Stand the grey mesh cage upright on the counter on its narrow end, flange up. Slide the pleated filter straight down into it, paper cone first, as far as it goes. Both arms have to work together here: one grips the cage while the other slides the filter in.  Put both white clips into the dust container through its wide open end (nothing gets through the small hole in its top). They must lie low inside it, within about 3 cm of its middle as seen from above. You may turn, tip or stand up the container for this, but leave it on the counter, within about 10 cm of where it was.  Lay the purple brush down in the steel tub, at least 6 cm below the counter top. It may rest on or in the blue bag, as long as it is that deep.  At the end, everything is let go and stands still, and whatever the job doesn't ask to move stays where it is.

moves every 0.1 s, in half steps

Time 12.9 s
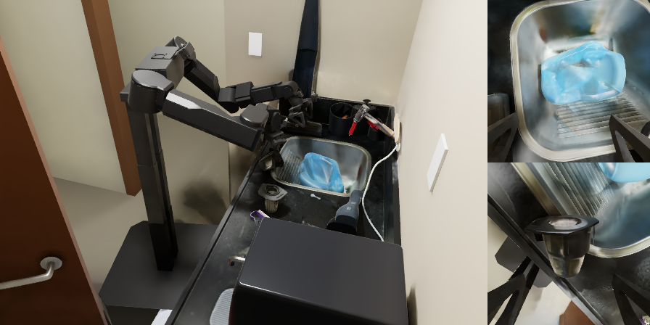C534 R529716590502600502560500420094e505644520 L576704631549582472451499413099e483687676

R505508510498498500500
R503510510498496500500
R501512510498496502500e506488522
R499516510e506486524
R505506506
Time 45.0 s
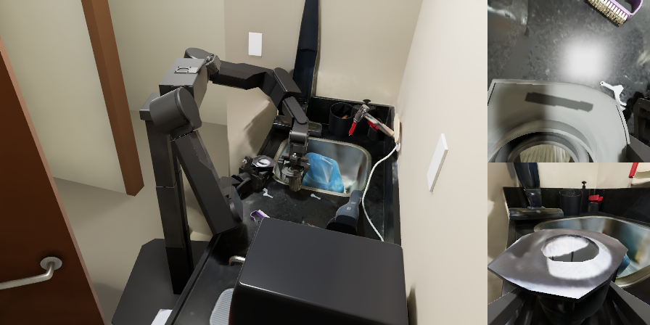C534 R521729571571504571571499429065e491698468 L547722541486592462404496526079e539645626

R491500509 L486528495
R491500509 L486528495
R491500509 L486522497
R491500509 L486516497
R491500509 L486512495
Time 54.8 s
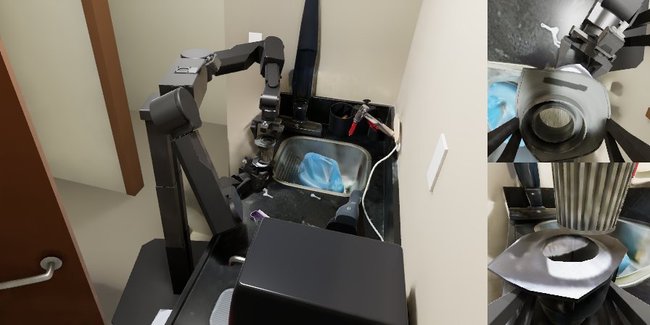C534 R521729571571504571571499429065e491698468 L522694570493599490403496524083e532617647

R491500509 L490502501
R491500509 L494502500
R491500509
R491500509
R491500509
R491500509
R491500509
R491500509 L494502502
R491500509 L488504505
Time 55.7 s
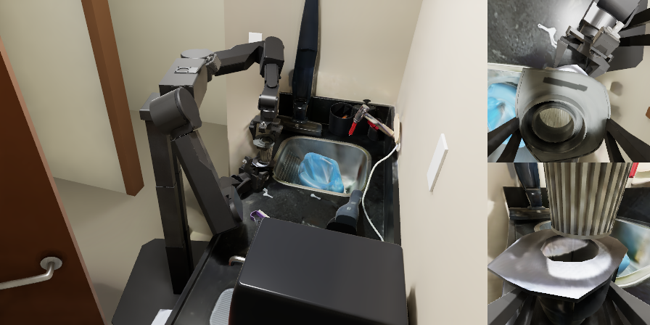C534 R521729571571504571571499429065e491698468 L521694570493599490403496525083e532617647

R491500509 L488506505
R491500509 L494508504
R491500509 L500512504
R491500509 L500516504
R491500509 L500516504
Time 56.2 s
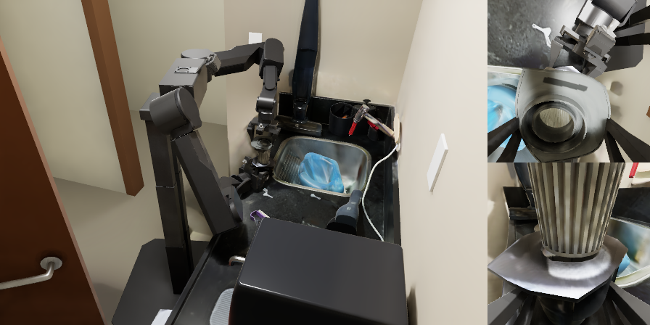C534 R521729571571504571571499429065e491698468 L519697570493599490404496526083e532619647

R491500509 L502516504
R491500509 L506512502
R491500509 L504512502
R491500509 L506514502
R491500509 L504514502
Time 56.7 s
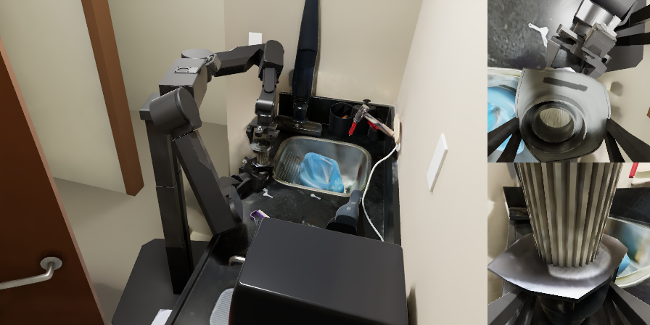C534 R521729571571504571571499429065e491698468 L518700570492599489404496527083e532621647

R491500509 L506508502
R491500509 L508504501
R493500509 L508502501
R493500509 L508504501
R493500509 L506502502
R493498509 L504502500
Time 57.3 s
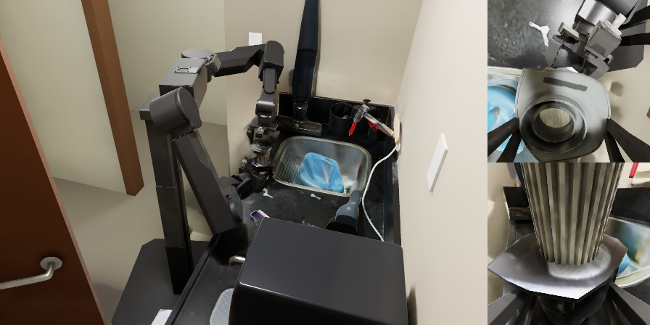C534 R521729571571504571571499429065e491698468 L518701571493599490404496526083e532622647

R493500509
R491498509
R491500509
R493500509
R493500509
R491500509
R493500509
R493500509 L498522502
R491498509 L498542502
R493500509 L494556504
R493500509 L498552502
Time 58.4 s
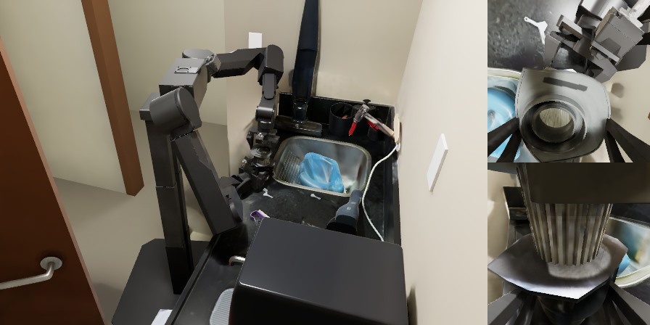C534 R521729571570504571571499429065e491698468 L518709571493599489403496525083e533627647

R491500509 L498532500
R493500509 L498526498e500530498
R493498509 L500528496e498532498
R493500509 L496530496
R492500507 L500514498
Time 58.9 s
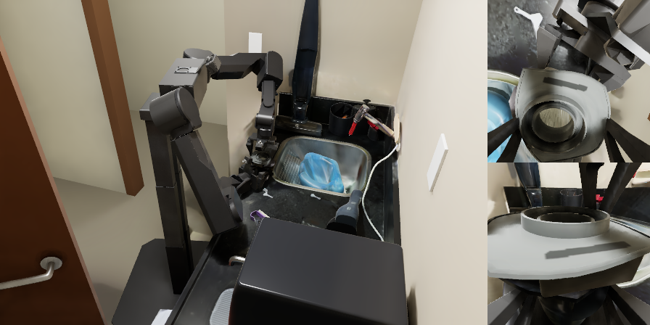C534 R521729571570504571571499430065e491698468 L518716572492599490403495524083e533634646

R492498507 L500512496
R492498507 L500514496
R492498507 L498516496
R492498507 L498516496
R493498509 L500516496
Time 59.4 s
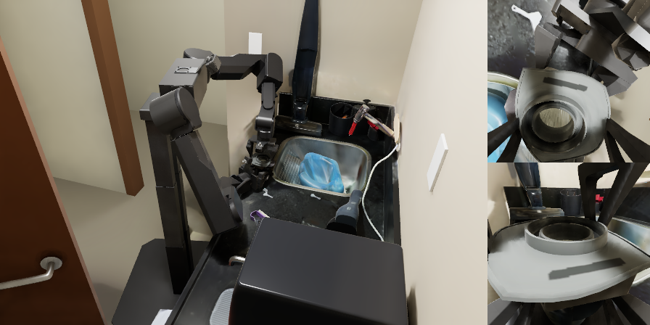C534 R521729571570504571571499430065e491698468 L518718572493599489403496525083e532636646

R493498509 L498520496e498524498
R493498509 L496520498e498526498
R491498509 L496520498
R491498509 L496518498
R491498511 L494518498
R491498509 L494518498
R491498511 L494518498
R491498511 L494518500
R491498511 L494518500
R491498511 L494518498
R491498511 L494518498
R491498511 L494518500
R491498511 L494518500
R491498511 L494518498
R491498511 L494518498
R491498511 L494518500
R491498511 L494518498
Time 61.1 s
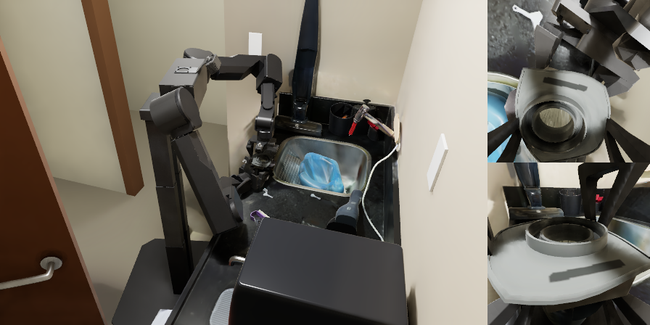C534 R521729571571504571571499429065e491698468 L519719572494599490403497525083e532637647

R491498509502498502526 L494508498500498504518
R491498511502498502526 L494498498500498504518
R500500500500500500518 L500500500500500500513
R500500500500500500505 L500500500500500500500 B500500500
hold
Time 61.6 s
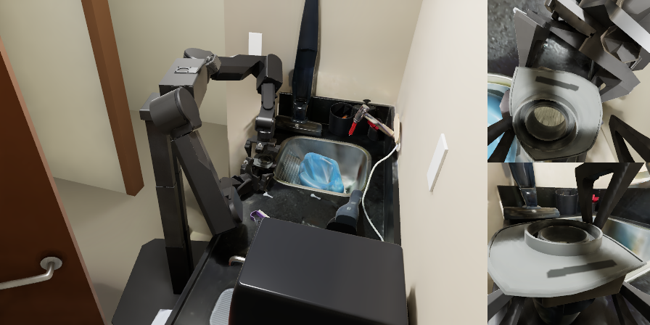C534 R523729569572504569569498428088e490698467 L519719571493599489403496525099e532637647

R498498504
R498498504
R496498504
R496492504502498502500 L504492500
R496486504504498504500 L506484498
R484478497 L508468497
R473470490 L506454498498502498500
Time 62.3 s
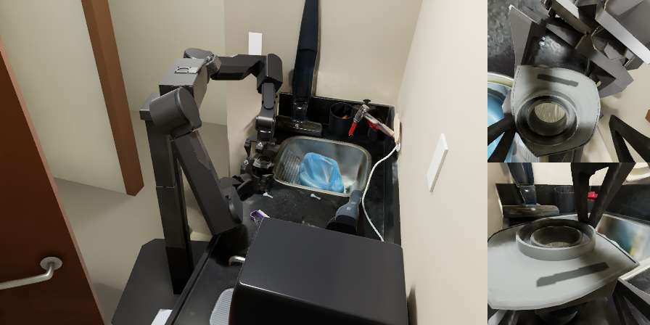C534 R523729568572507569569499427089e490698466 L518717572491599490403494524099e532636647

R458466481 L515436511490508495500
R454462477 L514426529485512493500
R467462490508498499500 L514448527492502495500
R467450486510498497500 L510466529492504497500
R458438477512498495500 L507472538490510497500
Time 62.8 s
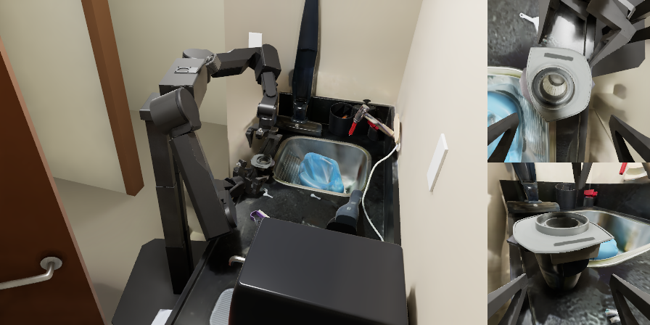C534 R514728560573509568569498427089e487696460 L520707578490598483405496532099e527628656

R458450475510498499500 L521472543493502492500
R475434486504488504494 L515480519496498494500e476492528
R492402501502480504494e525454456 L508488497e493502509
R524378498502474502488e550426446 L506492496
R544382497498472506488
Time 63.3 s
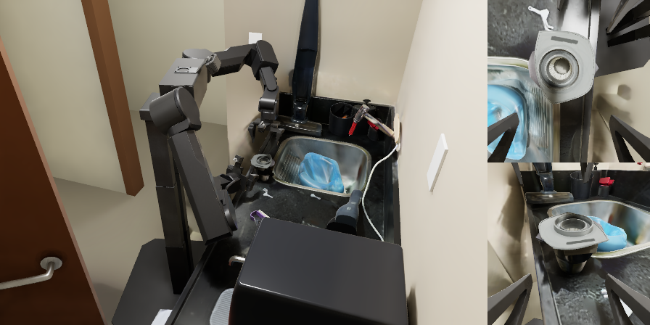C534 R508721555559524577579501439076e488687449 L522704582493598480405499531099e522625662

R544400501504484496488
R538398505506482494488 L498496498
R525410508497470508488
R538406499500482494488
R544406499501484490488
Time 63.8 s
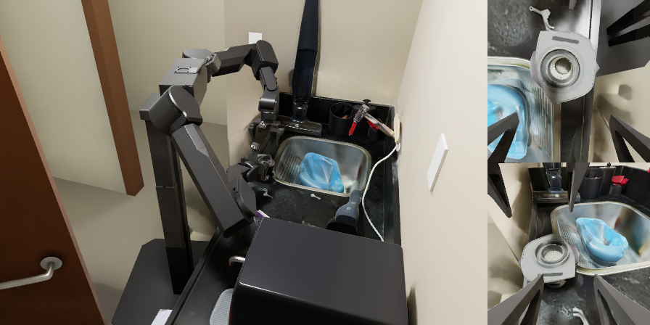C534 R518709553545534583588502452052e500667441 L522704582493598480405500531099e522626662

R523420510494468504488
R558406496490468495488
R574410492489470491488e533396483
R571438491486470495489e530414496
R581450488483474493494
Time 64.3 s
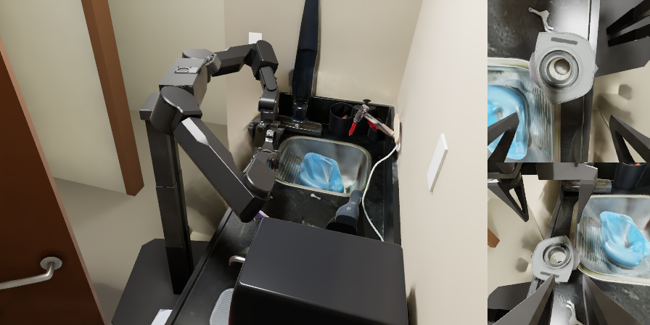C534 R526698550514549586598505480029e508646439 L522704582493598480405500532099e522626662

R589456487483474491500
R586462496483470491500
R584474502483468491500
R584480502483468491500
R580496500479470492500
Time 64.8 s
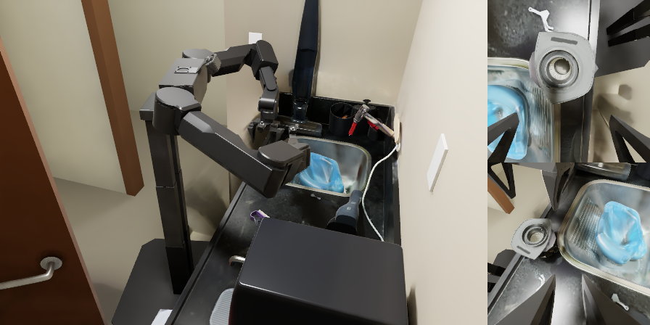C534 R544696544492564577600503507029e518632447 L522704582493598480405500532099e522626662

R576500502479470490500e551474570
R569508505481468489500e548486575
R565512507483470489500
R563518511483470487500
R557518514483470487500
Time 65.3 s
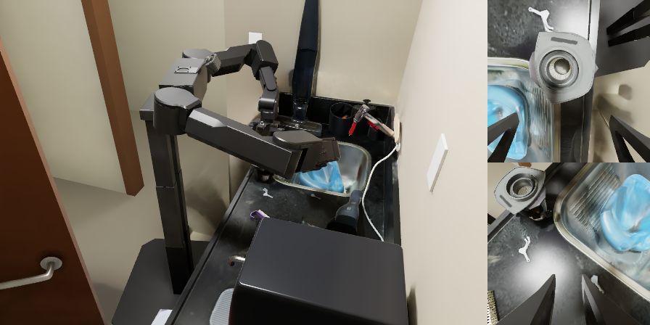C534 R558706538476579557594503535029e528630464 L522704582493598480405500532099e522626662

R551528516485470487500
R544534521487468487500
R532542528489470489500
R524550528487468489500
R508522531494478494500
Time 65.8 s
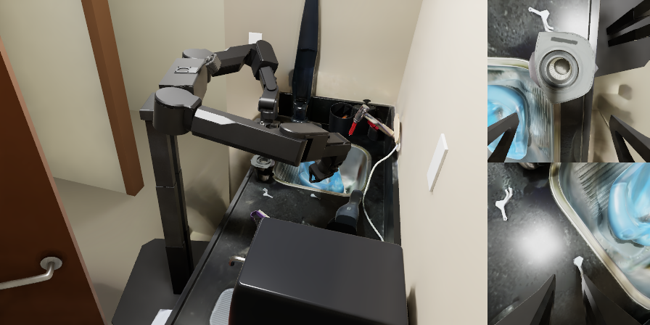C534 R568718536474589537583501556029e535634483 L522704582493598480405500532099e522626662

R510526525491476493500
R517540517491468489500
R510530521491478493500
R500524532494478494500
R506528522493476490500
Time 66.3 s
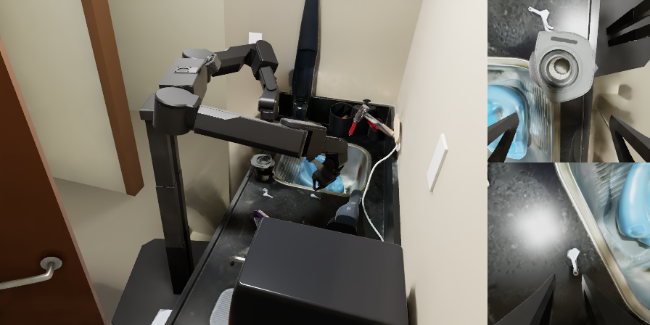C534 R573728535476594525573500569029e536635495 L522704582493598480405500532099e522625662

R502530522493478492500
R494522529498480496500
R496516528498484496500
R494512527498486496500
R492510529500486496500e499516508
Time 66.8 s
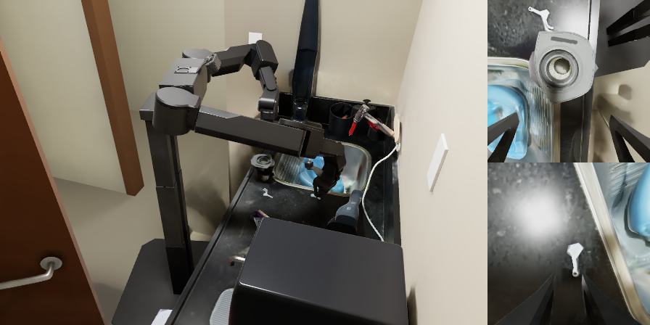C534 R575735533480597516565501576029e536639501 L522704582493598480405500532099e522625662

R490508531500484498500e498516506
R483506543506488502500
R494504533502488496500
R495498535502488498500
R493496535504490500500
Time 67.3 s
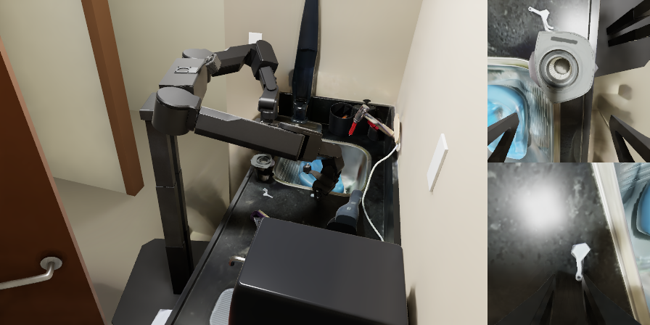C534 R575738533481597514562501578029e536642501 L522704582493598480405500532099e522625662

R491494537504492500500
R490492533504492502500
R491490535504492502500
R492490533504492500500
R493490535504492500500
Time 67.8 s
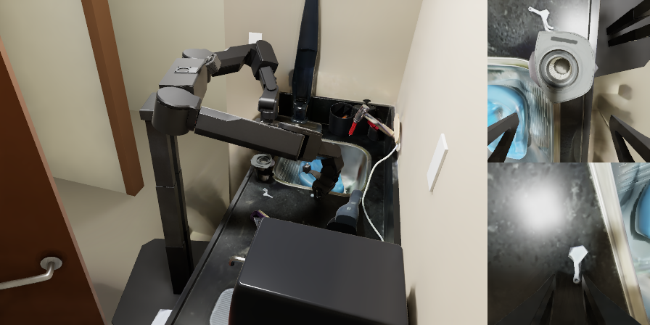C534 R575739534481597514562501579029e536642501 L522704582493598480405500532099e522625662

R492492527504494502500
R496492520502494500500
R499496510
R498496506
R500496504
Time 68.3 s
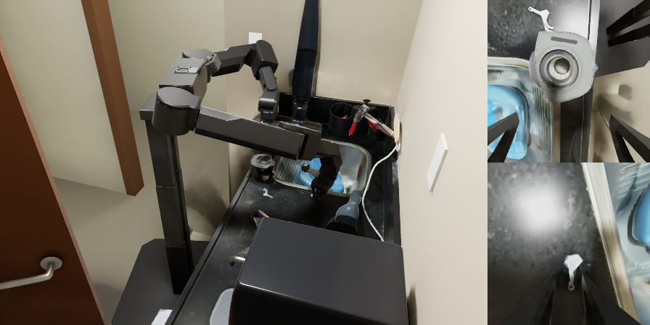C534 R573739537480597514560501580029e536642502 L522704582493598480405500532099e522625662

R500496504
R502496502
R502496502
hold
hold
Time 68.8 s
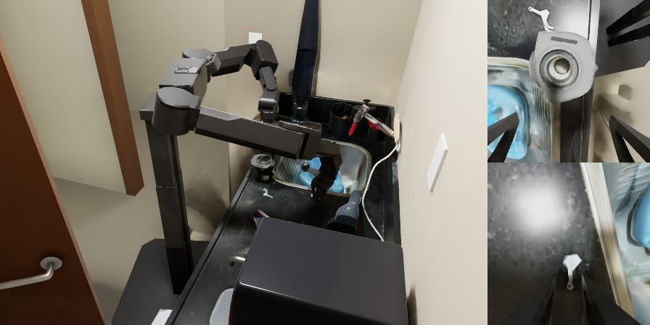C534 R574738537480597514559501581029e536642503 L522704582493598480405500532099e522625662

hold
R502504502500496500500
R504506504500490500500
R504510502500494500500
R506514494
R509518483
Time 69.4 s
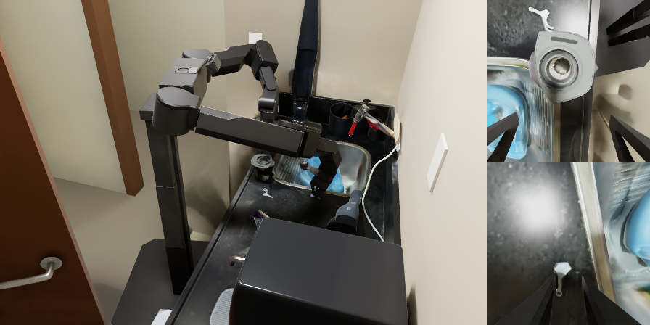C534 R574738540479597515554498584029e536642505 L522704582493598480405500532099e522625662

R507520481e496526496
R499520488e496526494
R490518501502506504500
R495512490500506502495
R499510490500504502495
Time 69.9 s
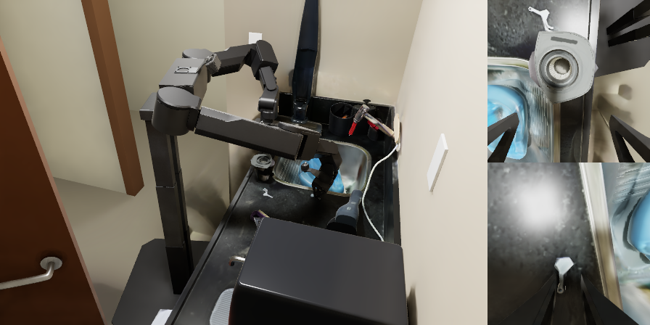C534 R575739539480597513554499584025e535644505 L522704582493598480405500532099e522625662

R497510490500504504494
R499512486498504502494
R499510490498504500494
R498508494500502500494
R498504496500500502494
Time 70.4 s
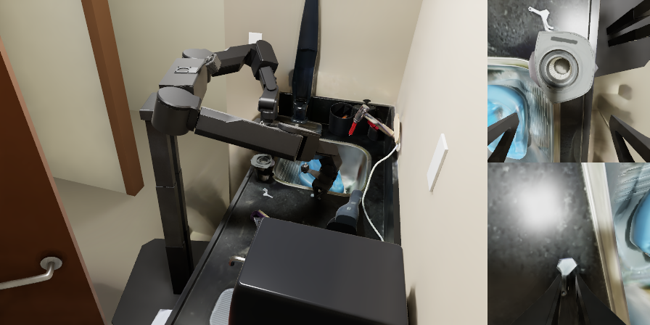C534 R574740539480597514555500584014e535645505 L522704582493598480405500532099e522625662

R498502498500500502495
R502502496
hold
hold
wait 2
R500500500500500500495
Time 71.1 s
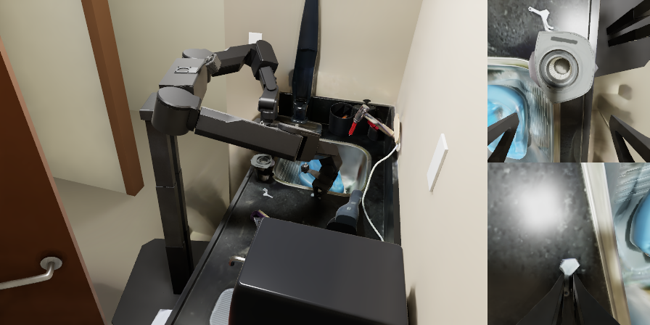C534 R574740538480597514555500583008e535645505 L522704582493598480405500532099e522625662

R500500500500500500495
R500500500500500500495
R500500500500500500495
R500500500500500500495
R500500500500500500507
hold
R500470500502504502500
R500440502502508504500
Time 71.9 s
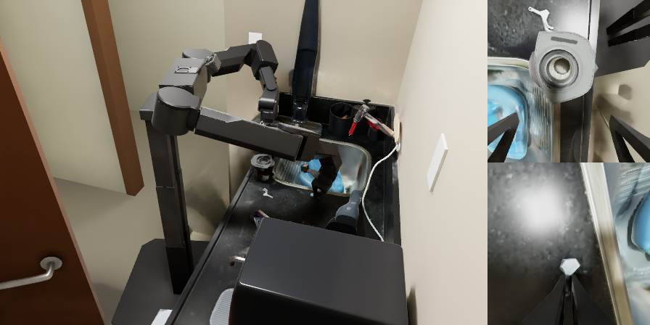C534 R573740538479597514557501582007e535645504 L522704582493598480405500532099e522625662

R506446498
R496444494506510502500
R463444491511522511500
R465450489513518511500
R465456487513516507500
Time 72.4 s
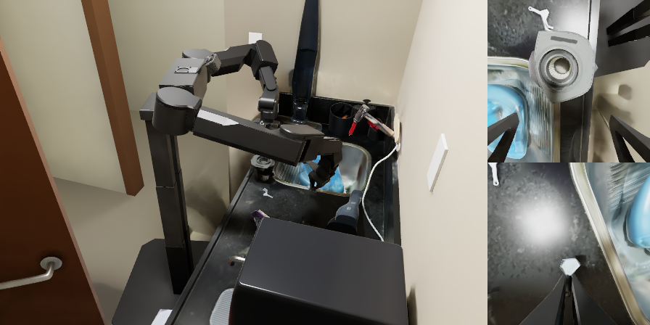C534 R568728536474594522569502572007e535641488 L522704582493598480405500531099e522625662

R445458494513518507500
R433464493517518509500
R427476485517518511500 L511492485494506502500
R429474487517518509500e459520409 L522484468488510505500
R433468487517518507500e464490416 L537482459488508503500
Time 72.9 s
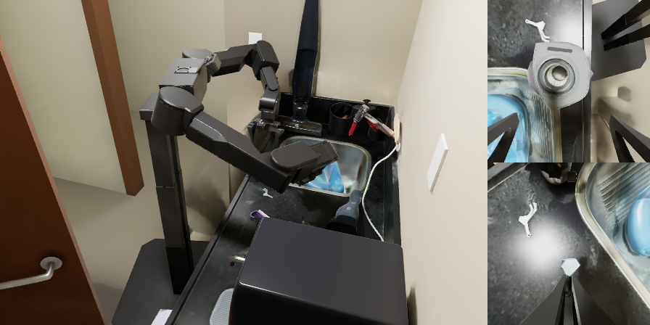C534 R551720535472587540583500556007e526648464 L522702579489596476407498537099e523625661

R435474467504514504500 L553482450486512503500
R434470473510518505500 L554482444482514505500
R426474477510516503500 L562486443482510505500
R416480480510516505500 L560492443484510505500
R408484483513514507500 L562502443484510505500
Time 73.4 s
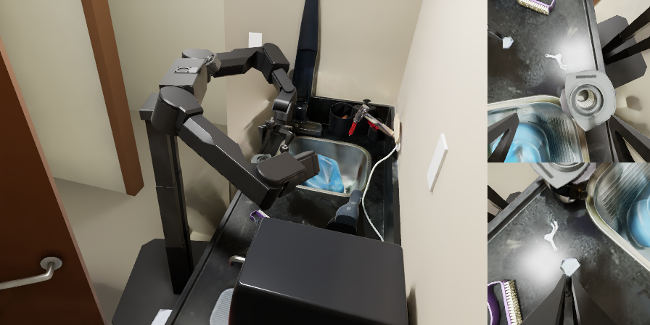C534 R537713530479582553592499538007e514646445 L531699565477590463414499552099e530626651

R411482484515514507500 L558508442484512507500e532534448
R413478484515516507500 L552522448485510511500
R415476484514518505500 L546538448485510513500
R415474486516518503500 L547540452485510513500
R413474488516516503500 L543538455487506511500
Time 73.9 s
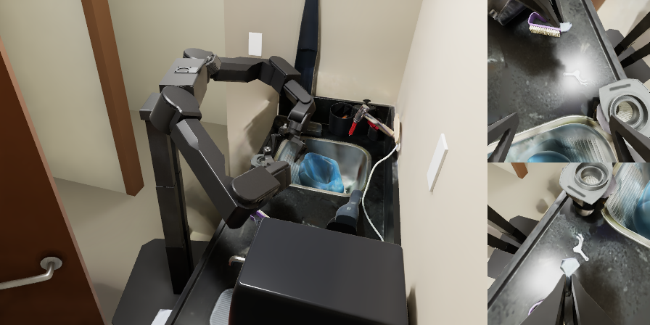C534 R519710526486574566598501519007e497648430 L541704553463582456424501565099e536636638

R413476488516516503500 L535538461489504513500
R417476490516518503500 L530540468489506511500
R417480488514518501500 L522524474493500509500
R421484490514516499500 L509508487498496506500
R429484495512512501500 L504500498e506480494
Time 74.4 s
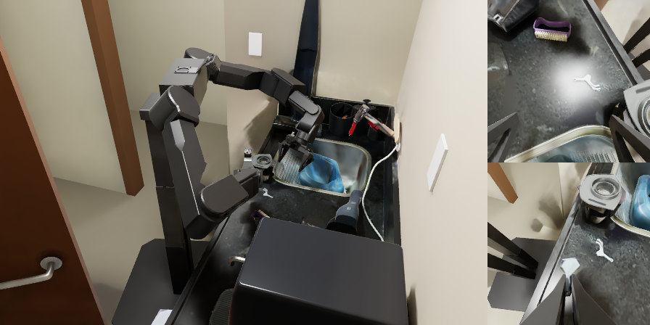C534 R503708523498565576600501502007e479648420 L545710548457577453427500568099e538645630

R444486496510510501500 Le508476493
R458492499508508499500e457500485 L504502506
R464500497506508500500 L504496500
R472498500506506500500
R476496500504504500500
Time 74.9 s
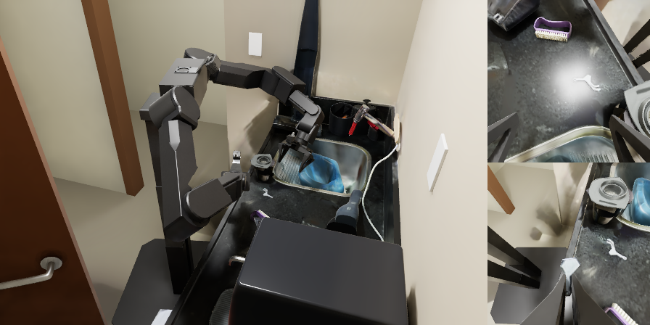C534 R493708522505560580600501493007e469648417 L545710548457577453426499567099e539643629

R480496499504504498500
R478498500504504500500 Le506476494
R480498497 Le506476494
R480498497502502500500
R484498499
